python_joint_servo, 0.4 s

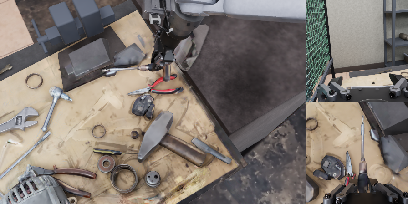R joints -124 -33 72 92 67 -38 -40, 506 -285 91, 16 26 -95, 83 -56 -1, 20. L joints 99 -61 -72 -136 -40 33 21, 421 320 250, 93 -27 -24, -28 -96 -2, 90. Camera 170 -22 846, 31 -24 -92, -61 -79 0
right.servo_j([-2.167, -0.580, 1.265, 1.609, 1.169, -0.671, -0.693])
right.gripper.move(0.020)
left.servo_j([1.732, -1.070, -1.260, -2.380, -0.703, 0.579, 0.363])
left.gripper.move(0.090)

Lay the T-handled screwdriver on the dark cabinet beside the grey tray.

right.servo_j([-2.013, -0.463, 1.058, 1.530, 1.406, -0.741, -0.520])
right.gripper.move(0.000)
